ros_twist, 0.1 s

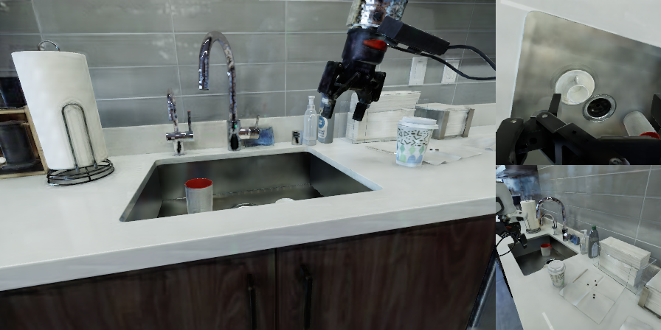R 485 123 153, 16 14 -98, 1 99 15, 88. Camera 123 531 231, 85 -43 -32, -46 -89 -4

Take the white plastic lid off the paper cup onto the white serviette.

twist: {linear: {x: 0.002, y: -0.313, z: 0.026}, angular: {x: -0.19, y: 0.03, z: 0.72}}
gripper: {position: 0.088}
